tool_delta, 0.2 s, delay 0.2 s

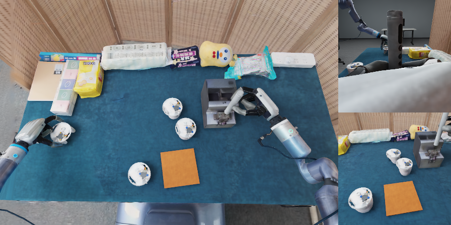R 214 609 262, -100 -2 1, 1 1 100, 19, tips 1 98 119, -11 117 144, -13 82 82, -29 80 72, -47 77 73. L -463 773 204, 63 77 11, -17 0 99, 93, tips -1 67 145, 10 152 154, 20 77 85, 31 83 75, 48 83 70. Camera 829, -1 94 35, 100 1 0

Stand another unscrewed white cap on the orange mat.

R514499501500501500481t500500501i500499500 L486499488500499500507
